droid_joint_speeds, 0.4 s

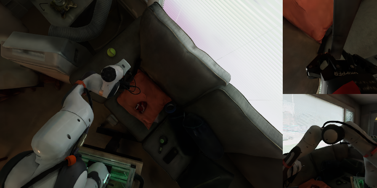R joints 9 47 -8 -97 21 161 -25, 740 15 308, 29 4 -96, -17 98 -1, 53. Camera 556 -174 1133, 7 2 -100, 24 -97 0

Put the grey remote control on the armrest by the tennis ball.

[0.48, 0.09, -0.36, 0.14, -0.04, -0.11, 0.64, 0.86]
